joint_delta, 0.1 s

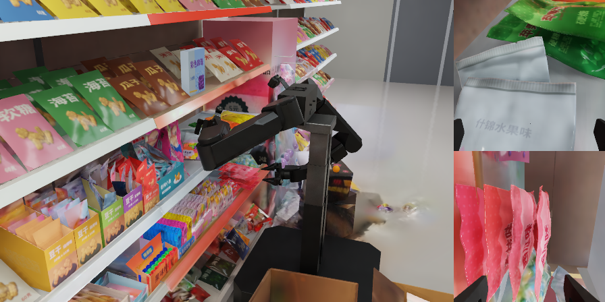R joints 37 28 28 -101 82 -28 28, 195 -194 -213, 98 11 -14, 14 2 99, 56. L joints 68 -63 -83 135 53 14 -29, 364 112 80, 61 -68 -41, -79 -50 -35, 99. Camera -393 1723 644, 36 -87 -34, -92 -38 0

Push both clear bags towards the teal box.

R500500500500500500500501 L494521492485486509502501
